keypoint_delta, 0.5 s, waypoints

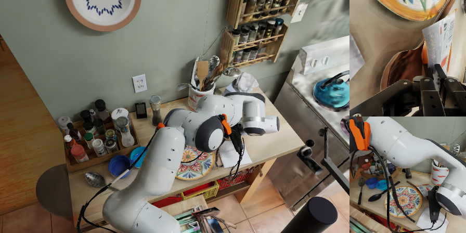R 198 1082 758, -75 57 32, -43 -80 42, 8. Camera 1126, 0 79 61, 100 0 0

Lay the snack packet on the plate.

R498472493499497501503504497
